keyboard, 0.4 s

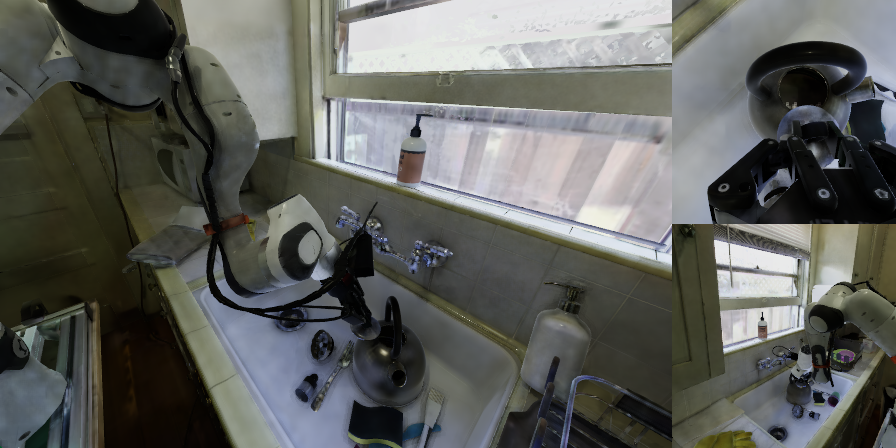R 81 483 433, 53 84 -6, -11 -1 -99, 31. Camera 501, 1 46 89, 100 -2 0

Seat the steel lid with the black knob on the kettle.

> d20 f3 s1 l3 x31
